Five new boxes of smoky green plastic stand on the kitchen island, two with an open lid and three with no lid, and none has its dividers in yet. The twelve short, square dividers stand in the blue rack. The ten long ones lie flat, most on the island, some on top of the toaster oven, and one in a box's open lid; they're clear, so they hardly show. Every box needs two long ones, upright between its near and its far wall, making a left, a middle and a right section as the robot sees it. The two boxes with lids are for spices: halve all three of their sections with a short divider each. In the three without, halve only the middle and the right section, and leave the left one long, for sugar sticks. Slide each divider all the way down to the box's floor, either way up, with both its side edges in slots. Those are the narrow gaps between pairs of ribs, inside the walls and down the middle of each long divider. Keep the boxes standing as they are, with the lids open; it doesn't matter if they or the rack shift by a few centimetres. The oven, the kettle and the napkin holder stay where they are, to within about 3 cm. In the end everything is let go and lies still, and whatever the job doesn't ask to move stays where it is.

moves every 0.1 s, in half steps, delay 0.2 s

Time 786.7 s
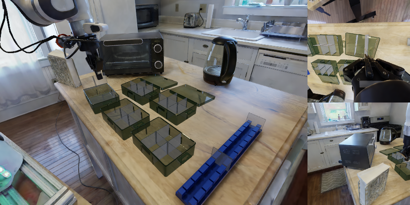C533 R439570412510599495438510578002e371438340

R501508503519514512498
R504510501521516513498
R502508501516510509498
R497506501511504506498
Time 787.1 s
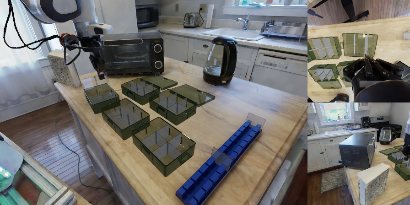C533 R441571412504600503446500584002e374438339

R492504504508498502498
R491502503506498500498
R491502503
R494502500
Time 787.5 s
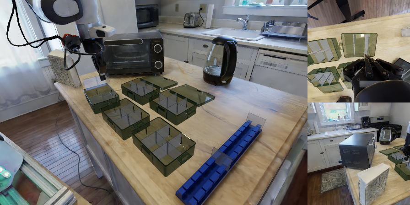C533 R441572412502600505447497585002e375437339

R496500499
hold
R501496496
R501496496
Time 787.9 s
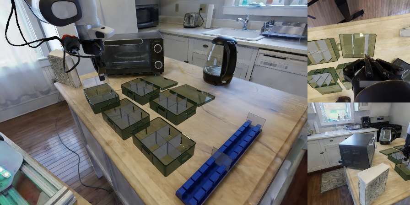C533 R440572413502600507447495585002e374437339

R501496496
hold
hold
hold
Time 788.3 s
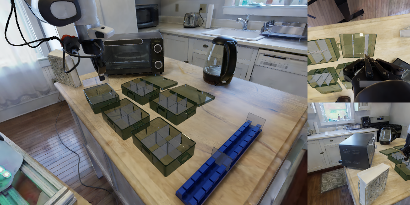C533 R440572413502600507447495584002e374437339

hold
hold
hold
R501504503
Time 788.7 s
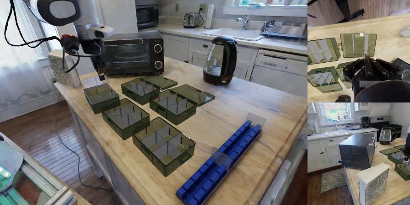C533 R440572412503600507447495584002e373437339

R501506503
R501506503
R501506503
R503506503
R503506503
R503506503
R503506503
R503504503
R504504501
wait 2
R499498504
